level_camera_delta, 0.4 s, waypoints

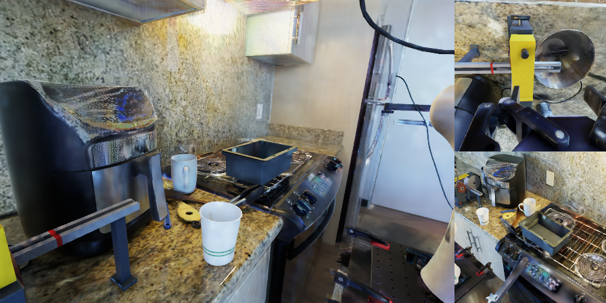R -251 26 134, -20 98 4, -55 -8 -83, 86. Camera 319, 1 25 97, 100 -3 0

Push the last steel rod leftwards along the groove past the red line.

R499494504502500500500
